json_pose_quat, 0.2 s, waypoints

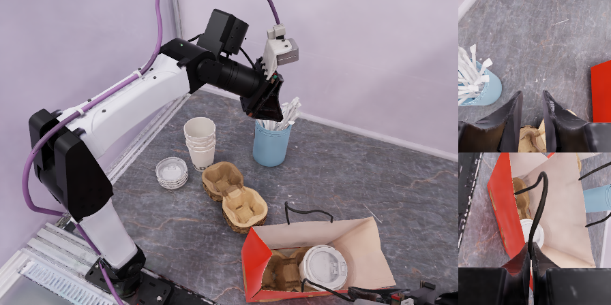R 69 -108 302, 19 82 -54, 80 19 57, 2. L 376 105 317, 46 -75 -48, -85 -53 2, 22. Camera -119 -2 733, 61 27 -74, 41 -91 0
{"right": {"position": [0.069, -0.108, 0.302], "rotation": [0.145, -0.442, -0.756, -0.460], "gripper": 0.002}, "left": {"position": [0.376, 0.105, 0.317], "rotation": [0.257, 0.754, -0.412, 0.443], "gripper": 0.022}}

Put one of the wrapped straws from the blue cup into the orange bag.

{"right": {"gripper": 0.000}, "left": {"position": [0.397, 0.131, 0.307], "rotation": [0.276, 0.735, -0.417, 0.458], "gripper": 0.021}}
